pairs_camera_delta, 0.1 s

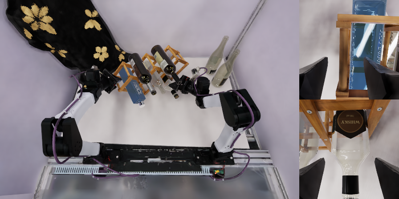R 161 -88 915, -62 -49 61, 66 9 75, 85. L -197 -101 862, 24 -40 88, 61 -64 -46, 56. Camera 854, -3 -49 -87

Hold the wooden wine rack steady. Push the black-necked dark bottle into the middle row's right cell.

R: position x=-23 y=-8 z=+22 rotation rx=+1.3 ry=+0.1 rz=+0.6 grip=-1 | L: position x=-2 y=+2 z=+2 rotation rx=-0.2 ry=-0.1 rz=-0.1 grip=-1
